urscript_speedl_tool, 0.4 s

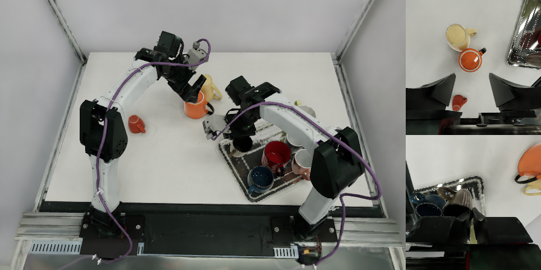R 105 819 458, -31 95 4, -24 -12 96, 7. L -66 789 627, 51 80 30, 58 -6 -81, 91. Camera 940, -2 87 49, 100 2 0

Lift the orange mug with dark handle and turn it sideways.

speedl(in_tool([-0.008, 0.002, 0.009, 0.04, -0.05, 0.00]), a=5) # right
rq_move(255) # right
speedl(in_tool([-0.003, -0.016, 0.024, 0.05, -0.03, 0.05]), a=5) # left
rq_move(0) # left
